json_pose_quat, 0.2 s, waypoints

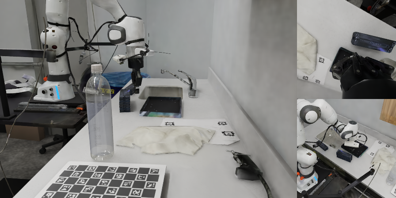R 458 -155 102, 1 -3 -100, -39 92 -3, 5. Camera 635 -1264 387, -10 95 -28, 99 11 -1
{"arm": {"position": [0.458, -0.155, 0.102], "rotation": [0.001, -0.198, 0.980, -0.013], "gripper": 0.005}}

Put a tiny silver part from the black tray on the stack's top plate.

{"arm": {"position": [0.411, -0.147, 0.123], "rotation": [-0.002, -0.116, 0.993, 0.000], "gripper": 0.000}}
